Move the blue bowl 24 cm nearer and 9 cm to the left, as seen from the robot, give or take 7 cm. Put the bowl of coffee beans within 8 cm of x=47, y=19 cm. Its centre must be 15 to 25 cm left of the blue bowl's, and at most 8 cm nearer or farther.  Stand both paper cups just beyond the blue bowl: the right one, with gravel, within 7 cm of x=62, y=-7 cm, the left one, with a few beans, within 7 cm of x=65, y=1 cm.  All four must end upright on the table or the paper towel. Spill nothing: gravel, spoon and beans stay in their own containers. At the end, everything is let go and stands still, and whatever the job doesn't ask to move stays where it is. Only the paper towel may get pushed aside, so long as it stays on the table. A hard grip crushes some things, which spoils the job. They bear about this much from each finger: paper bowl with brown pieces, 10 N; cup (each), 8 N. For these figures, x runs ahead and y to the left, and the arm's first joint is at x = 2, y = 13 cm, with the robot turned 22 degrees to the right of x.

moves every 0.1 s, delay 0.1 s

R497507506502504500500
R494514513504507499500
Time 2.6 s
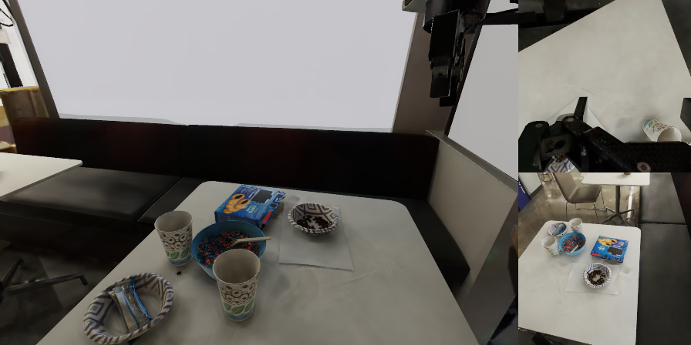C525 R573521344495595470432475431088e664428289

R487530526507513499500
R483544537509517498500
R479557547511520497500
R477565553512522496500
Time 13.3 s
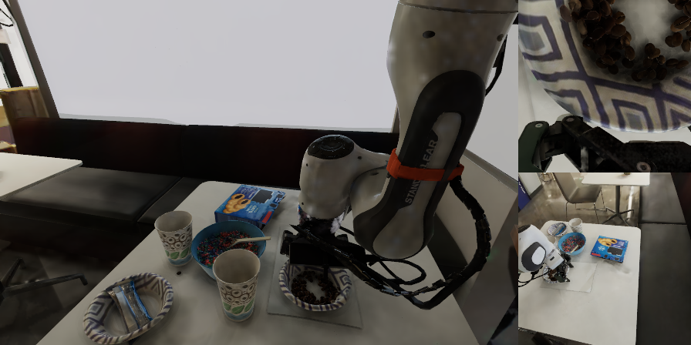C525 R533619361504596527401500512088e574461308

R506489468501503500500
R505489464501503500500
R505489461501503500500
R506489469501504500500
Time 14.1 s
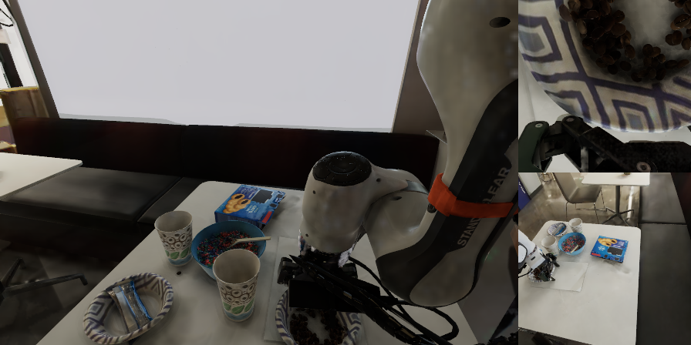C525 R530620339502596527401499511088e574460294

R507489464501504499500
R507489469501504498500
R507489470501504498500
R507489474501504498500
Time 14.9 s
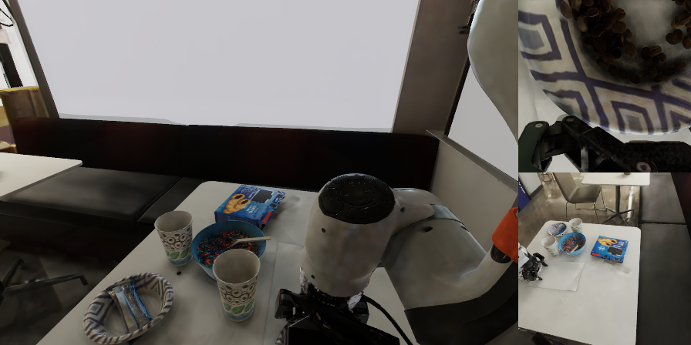C525 R528619322502596527401498512088e577459284

R508489491501504498500
R508489491501504498500
R507490490501504499500
R506490490501503499500
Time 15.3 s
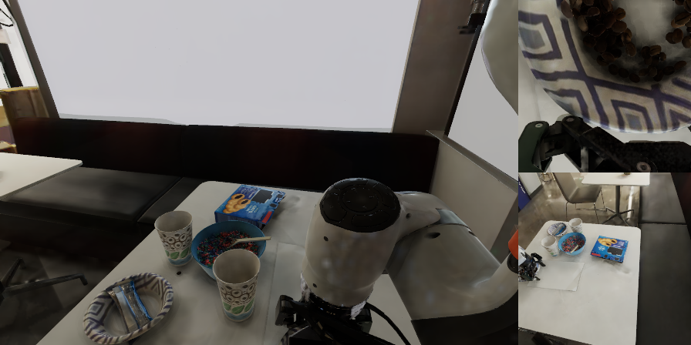C525 R528619320502596527401499512088e577459282

R506490490501503499500
R507490493501503499500
R507490496501504498500
R508490498501504498500
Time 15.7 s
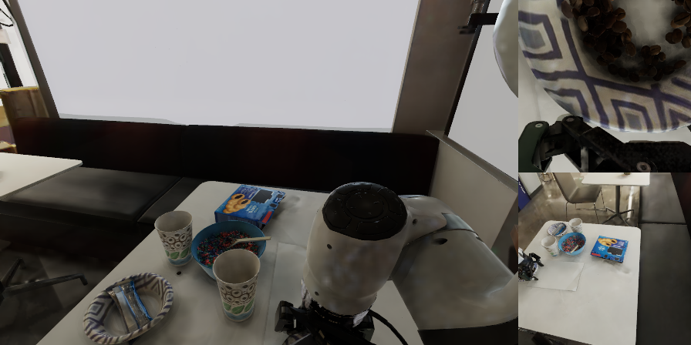C525 R528619318502596527401499512088e578459281

R507490499501504498500
R507490500501503499500
R506490500501503499500
R506491499
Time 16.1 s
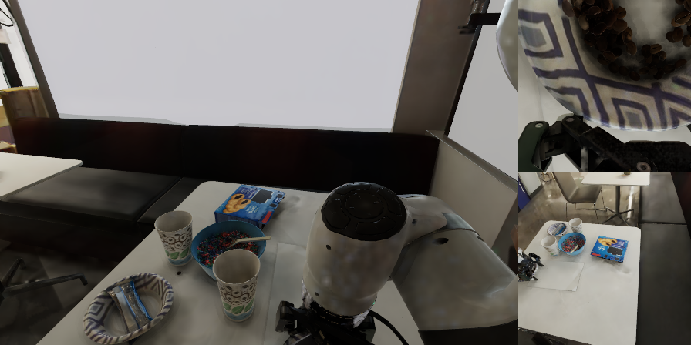C525 R528618318503596527401499513088e578458280

R506493499
R505496499
R504498500
R502500501
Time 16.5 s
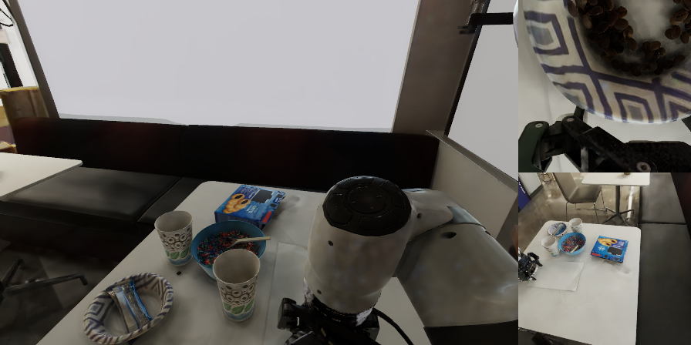C525 R529616317504596527401500515088e580457279

hold
R499501501
R498501501
R498501501
R498501501
R498501501
R498501501
R498501501
R498501501
R498501501
R498501501
R498501501
R498501501
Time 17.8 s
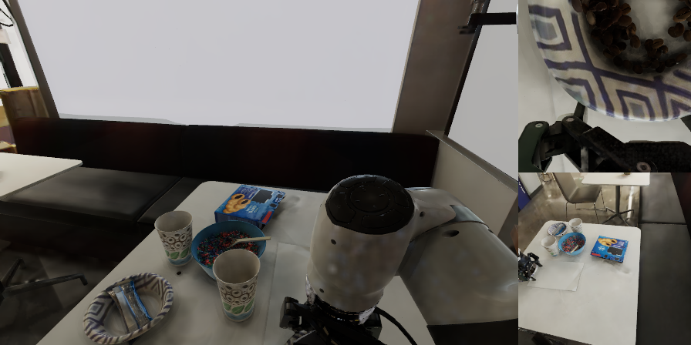C525 R530616317504596528401500515088e580456280

R498501500
R499493507
R501485514
R500469531497494502460
R500455544494488504460
R498446560490480507460
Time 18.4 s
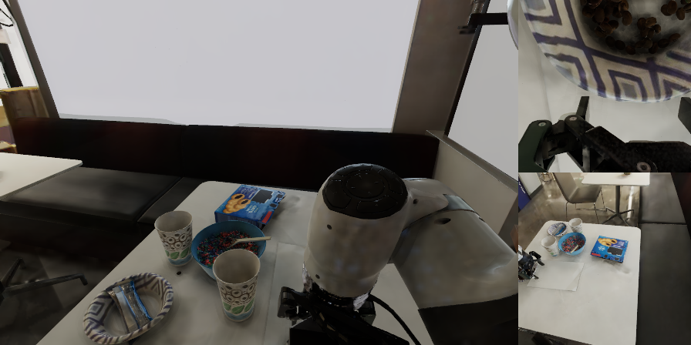C525 R528612324501596528401498510075e582453286

R498445564487477508461
R500454549488480507471
R496464538489481506481
R491472527491481507491
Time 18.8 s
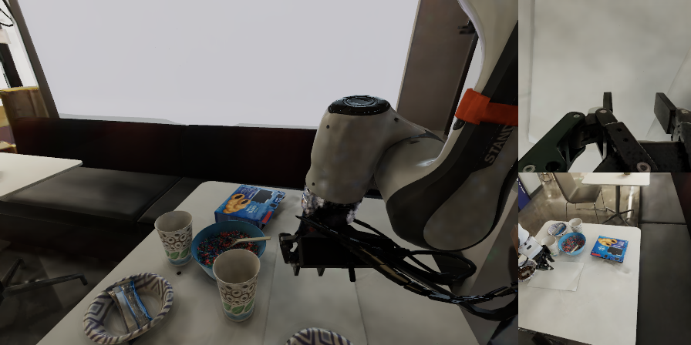C525 R526599346490598517401491492036e589444308

R487480523490479506500
R484482526491480507500
R476487536490478507500
R476490534491481506500
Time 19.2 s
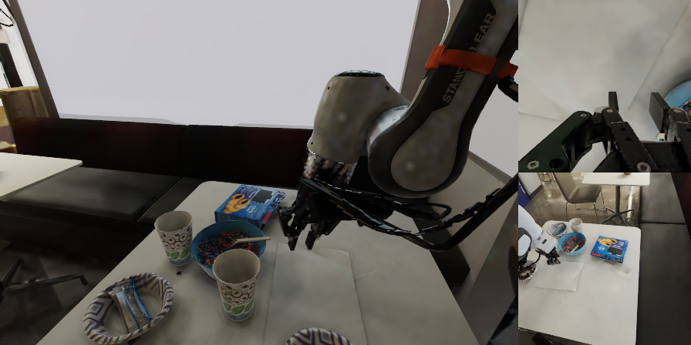C525 R522593355480598506405483472036e598442326

R465494543488476507500
R469501528489482506500
R458505534487479508500
R450509539485475509500
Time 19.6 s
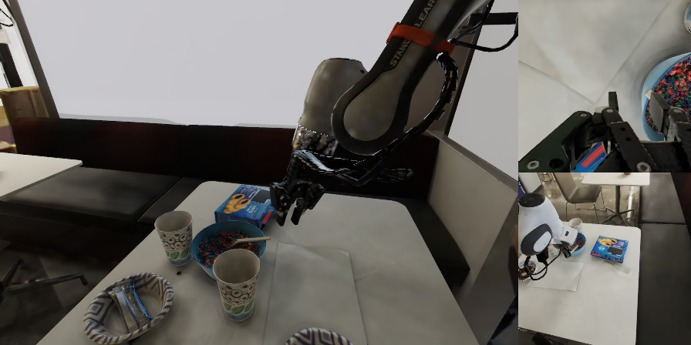C525 R517590370475597496414476455036e606447343

R449509537484475509500
R450508535484477510500
R462508519487485508500
R471507503490491506500
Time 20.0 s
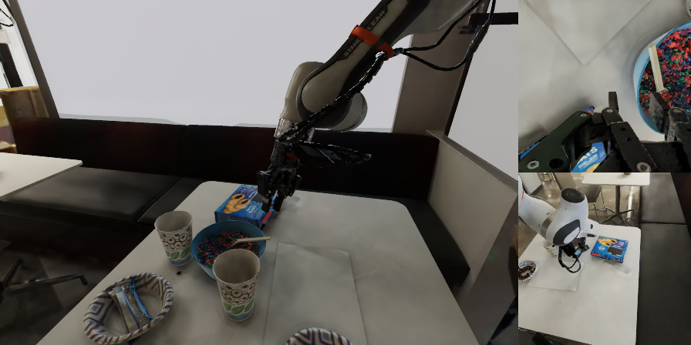C525 R507591384472594480428466439036e609457357

R480505491492495504500
R485502486493497502500
R489499486494498501500
R492498488495499501500
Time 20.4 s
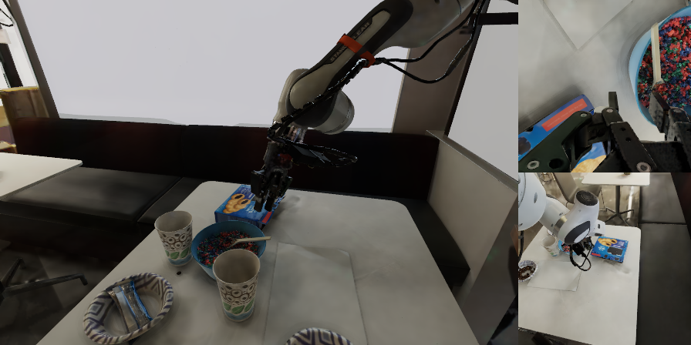C525 R504592384470592476431462438036e609462361

R494499491496499501500
R497501494
R499502498
hold
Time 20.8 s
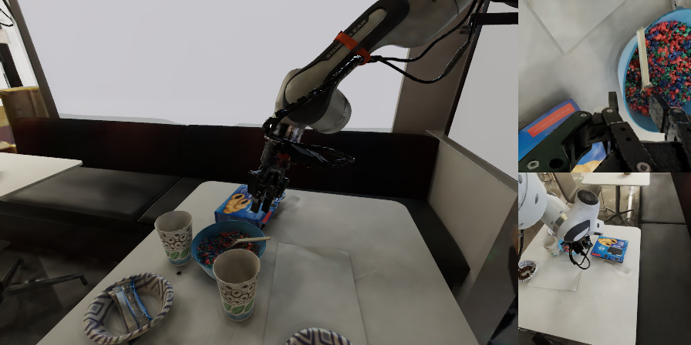C525 R502592381470591472432459439036e608463362

hold
hold
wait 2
R498502501501497500492
R496506501501494500492
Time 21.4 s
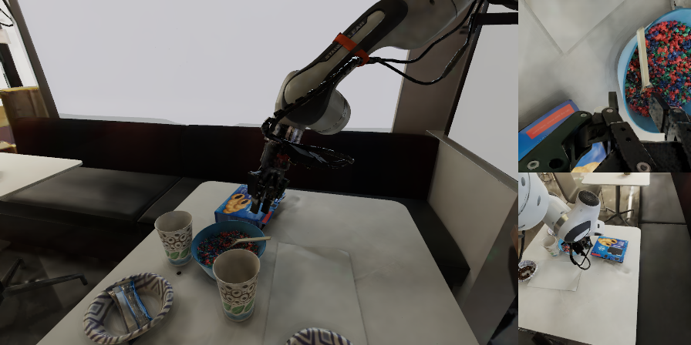C525 R502592381470591472433459439034e608464362

R491512502501488499494
R486519504501483499500
R484525505501483499500
R484528506502486499500
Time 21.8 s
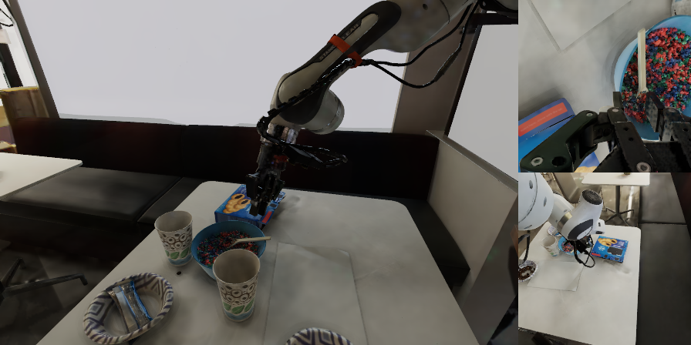C525 R499594380473590467442457431028e606468363

R487529506502489499500
R492523506503492499500
R495519506503495499500
R498516505504497499500
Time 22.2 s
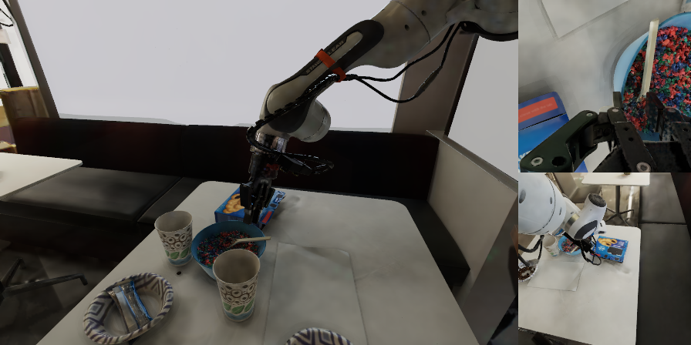C525 R496600380475590464448456427028e602475365

R499515504504498498500
R500515504504498498500
R499515503504498498500
R499515503504499498500
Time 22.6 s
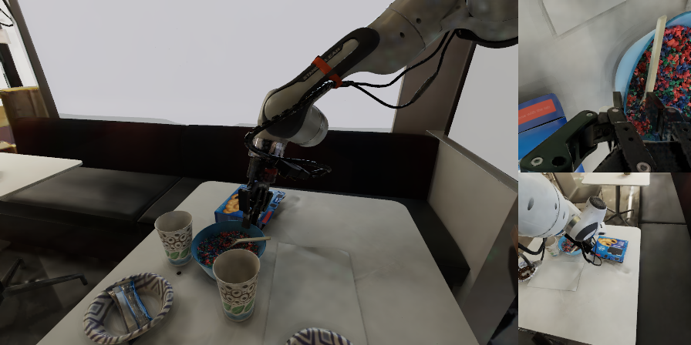C525 R495603379475590463449456426028e601477365

R500513504504499498500
R500511505505499498500
R501508507505499499500
R501507507505499499500
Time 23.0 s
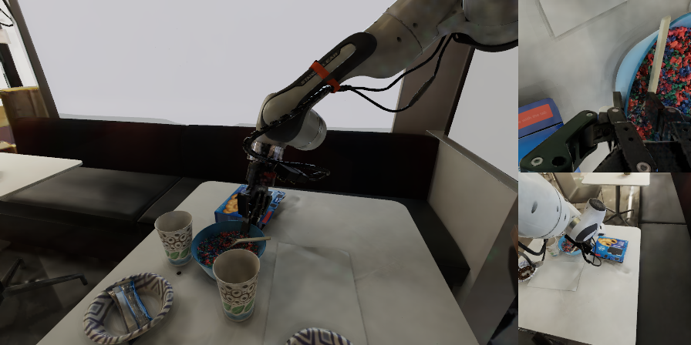C525 R495604378476590463449456426028e600478365

R501506507505499499500
R501507507505499499500
R500506506504500499500
R499504504
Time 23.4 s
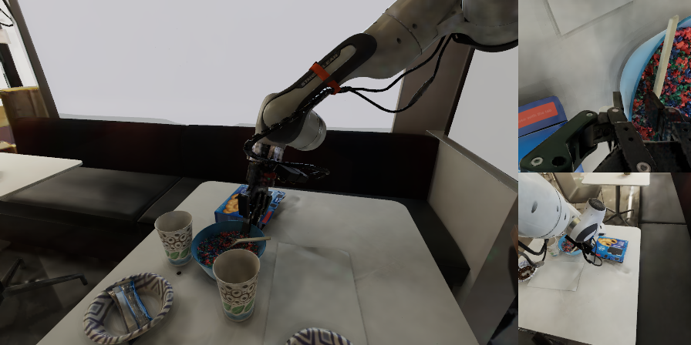C525 R495605380477591465450458424028e600479365

R499502502
hold
hold
hold
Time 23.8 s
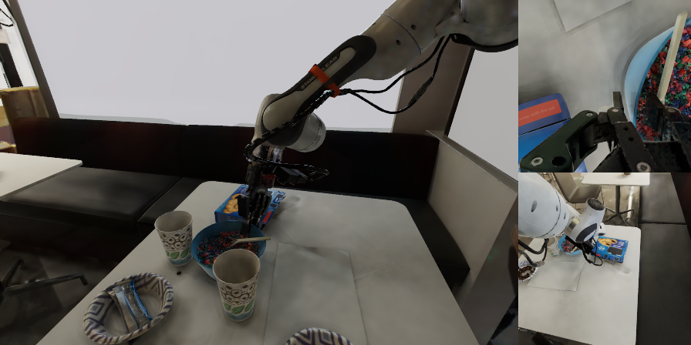C525 R495606380477591466449459424028e599479365

hold
hold
R500500500500500500472
R500500500500500500472
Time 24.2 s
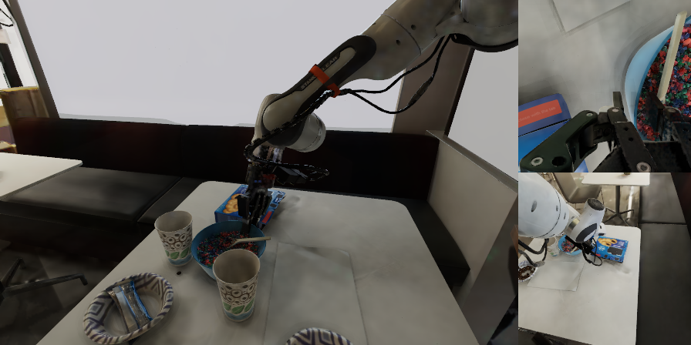C525 R495606380477591466449459424025e599479365

R500500500500500500475
R500500500500500500485
R500500500500500500495
hold
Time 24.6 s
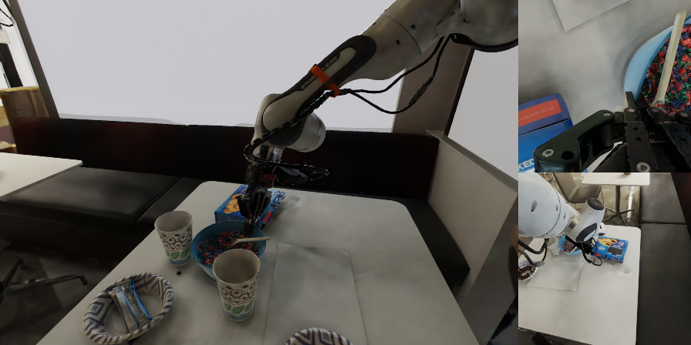C525 R495606380477591466449459424004e600479365

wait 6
R502494502
R503488505
R507481511
R511473517
R523468521
R534463521
R536464515
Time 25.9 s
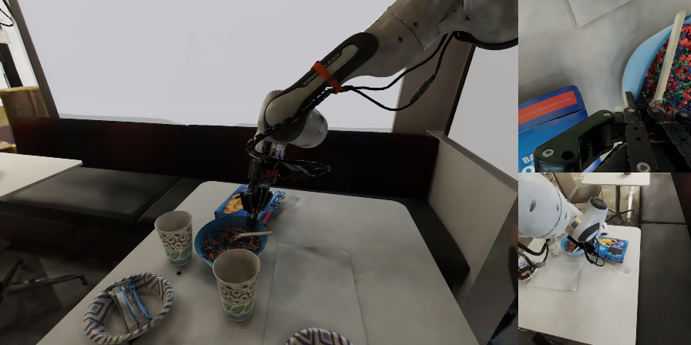C525 R498603387476592468447460425005e602477366

R543468502498497500495
R547472489498496500495
R551475479497496501495
R550476471497497502495
